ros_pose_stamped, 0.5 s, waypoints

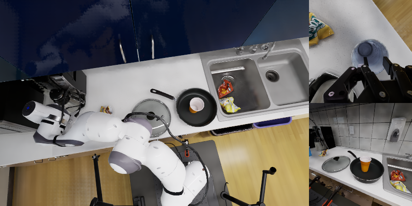R 402 574 150, -11 -8 -99, -75 66 3, 37. Camera 133 115 1221, 30 -6 -95, -18 -98 0
pose: {position: {x: 0.4021, y: 0.5741, z: 0.1496}, orientation: {x: 0.410, y: -0.910, z: 0.016, w: 0.067}}
gripper: {position: 0.0373}

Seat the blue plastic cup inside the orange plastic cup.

pose: {position: {x: 0.4098, y: 0.5697, z: 0.1467}, orientation: {x: 0.400, y: -0.914, z: 0.028, w: 0.065}}
gripper: {position: 0.0371}
